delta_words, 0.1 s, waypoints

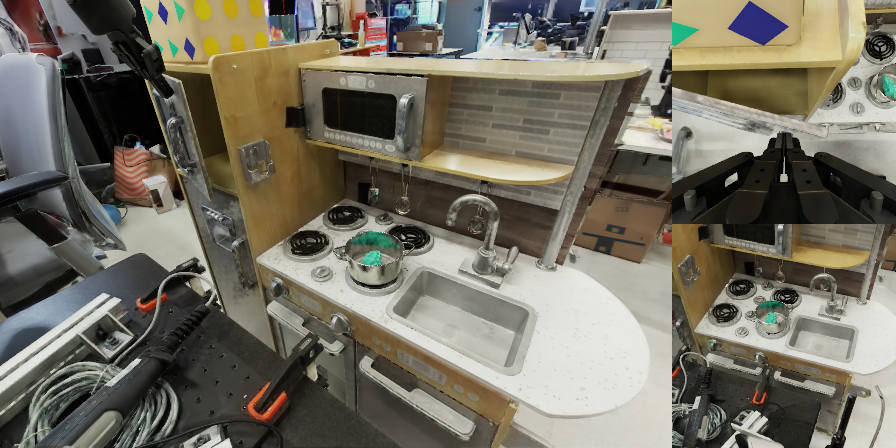R -320 94 634, 22 92 34, 79 4 -61, 1. Camera 578, -3 54 84, 100 5 0

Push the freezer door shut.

R right 13 down 2 away 9 tipaway 1 tipright 1 close 1
